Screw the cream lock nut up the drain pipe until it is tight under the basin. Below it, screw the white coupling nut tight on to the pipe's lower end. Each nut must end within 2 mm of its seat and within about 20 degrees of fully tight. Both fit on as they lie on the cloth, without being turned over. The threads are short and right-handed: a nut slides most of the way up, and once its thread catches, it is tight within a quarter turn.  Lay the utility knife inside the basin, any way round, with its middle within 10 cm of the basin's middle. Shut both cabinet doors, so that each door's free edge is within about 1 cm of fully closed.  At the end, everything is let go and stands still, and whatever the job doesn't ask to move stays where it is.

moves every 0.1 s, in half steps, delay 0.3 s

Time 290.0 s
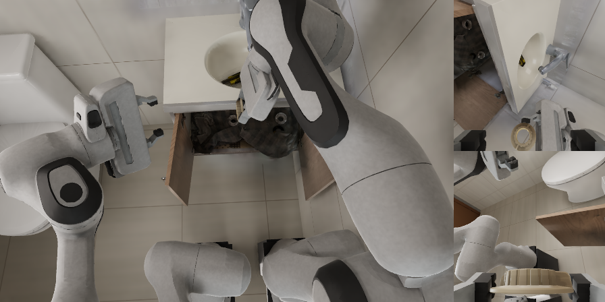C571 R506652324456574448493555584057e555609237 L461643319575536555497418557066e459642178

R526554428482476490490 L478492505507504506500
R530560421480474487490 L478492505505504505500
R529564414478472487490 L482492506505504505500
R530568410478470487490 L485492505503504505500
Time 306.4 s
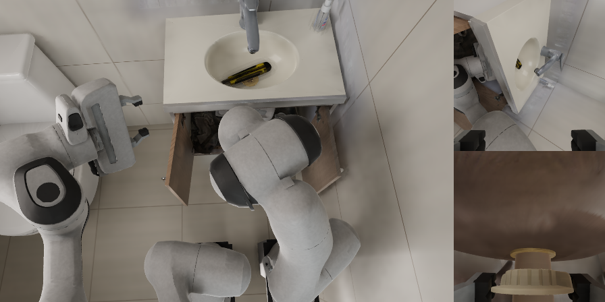C571 R516715387514451586599500484057e516632291 L455641319576534555501415552066e458641179

hold
hold
R502484498500508500490
R502470498500514500490
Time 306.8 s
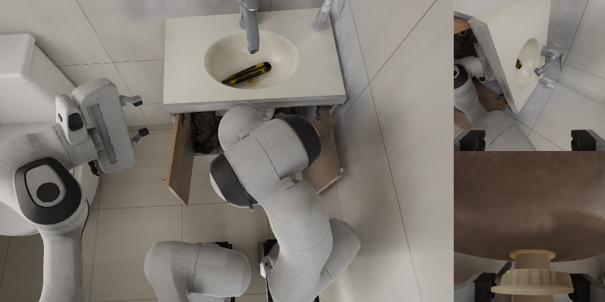C571 R516715387514451586599500484057e516632291 L455641319576534555501415552066e458641179

R502470498500522500490
R502472500498526500490
R502476500498530500490
R502482500496530499490
R502486500496522499490
R502486500497514497490
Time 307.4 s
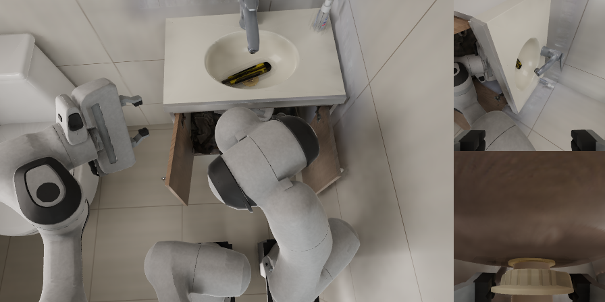C571 R516713387521450584597501477057e515632290 L455641319576534555501415552066e458641179

R502486500497510497490
R502486500497508497490
R502486500496508499490
R502486502498506500490
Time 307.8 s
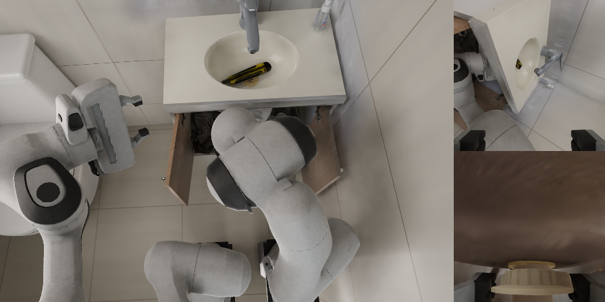C571 R517713387527451582595501469057e515633290 L455641319576534555501415552066e458641179

R502486502
R502486502
R502486502
R502486502
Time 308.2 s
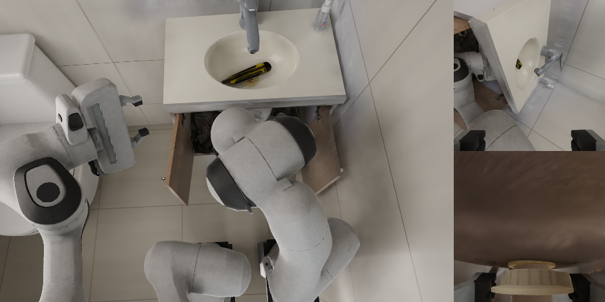C571 R517713387529451582594500467057e515633290 L455641319576534555501415552066e458641179

R502486502
R502486502
R502486502
R500488500500488500490
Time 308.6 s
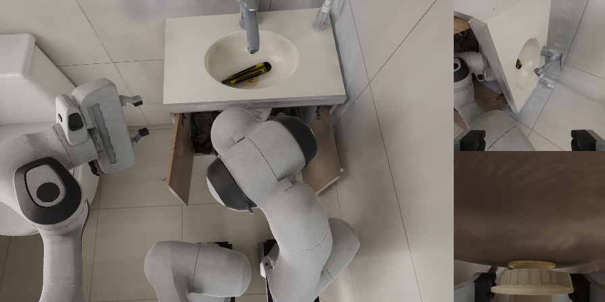C571 R517713387530452582594500466057e515632290 L455641319576534555501415552066e458641179

R500492500502474500490
R498492500502460500490
R498492500502452500490
R498494500502448500490
R498494500502448502490
R496498499502446502490
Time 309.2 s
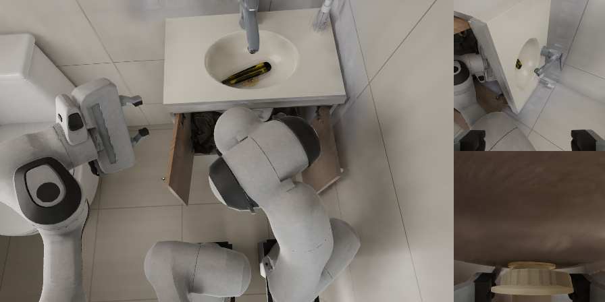C571 R516713387522452585597499474057e516631290 L455641319576534555501415552066e458641179

R496502499501446504490
R496508499501452504490e477512501
R498514500501458504490e463522502
R498520500501464504490
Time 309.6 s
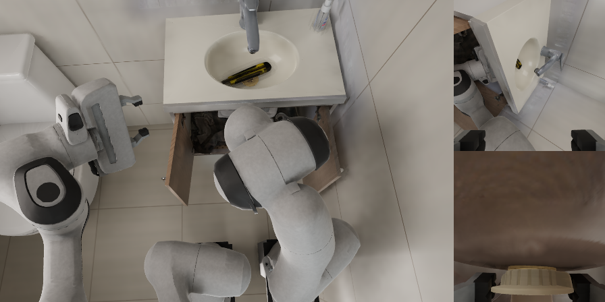C571 R516712387502452588600498497057e519630289 L455641319576534555501415552066e458641179

R498524500501468504490
R497528497502460502490e444544512
R497532497500454502490e415562505
R497532497500448502490
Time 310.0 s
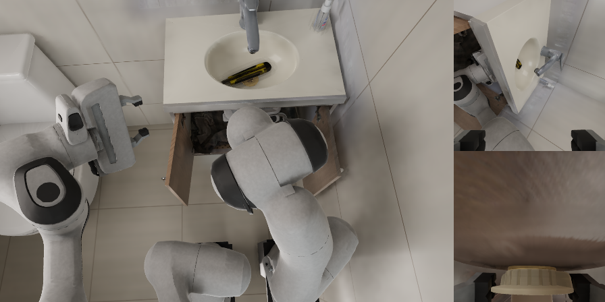C571 R516712387488451587599499514057e516631288 L455641319576534555501415552066e458641179

R497532497498444500490
R495530497498442498490e372614494
R495532497497440495490e374628494
R497532497497454495490
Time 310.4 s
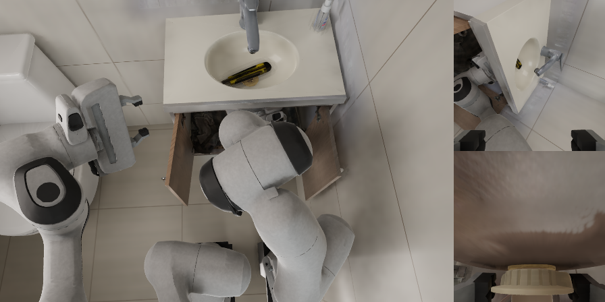C571 R516712387476450583596501528057e510634288 L455641319576534555501415552066e458641179

R497532497495466495490
R497532497495478495490
R497532497493484496490
R497532497493486496490
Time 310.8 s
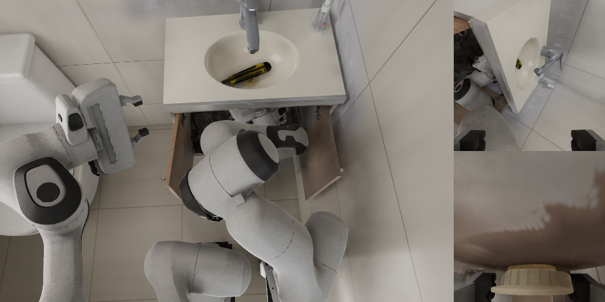C571 R515712387459448575588500548057e498644287 L455641319576534555501415552066e458641179

R497532497493486496490
R497532497493488496490
R497532497493488496490
R498516500489488495521
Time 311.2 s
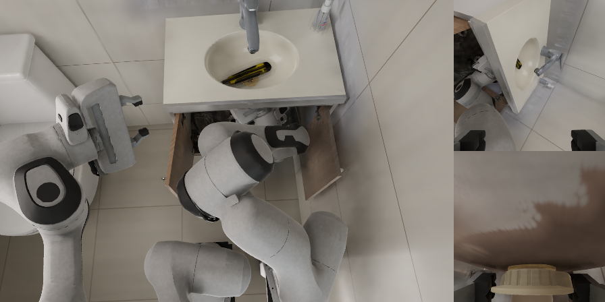C571 R515712387458448574587499550057e496646287 L455641319576534555501415552066e458641179

R500498500485488493521
R500498500485488493520e451530462
R497504495487488493500e456530468
R498508491491488496500
R498506489494488499500
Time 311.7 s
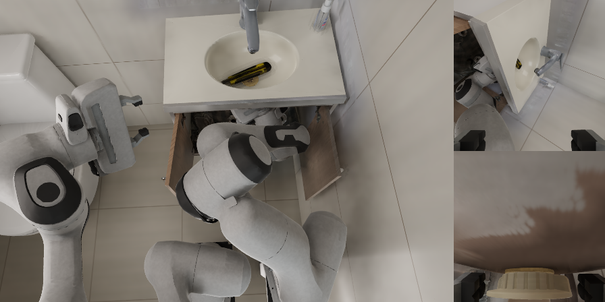C571 R516711388457450575587500550078e495646285 L455641319576534555501415552066e458641179

R498506489494490499500
R498506489494490499500
R498506489496492499500
R498506491496494499500
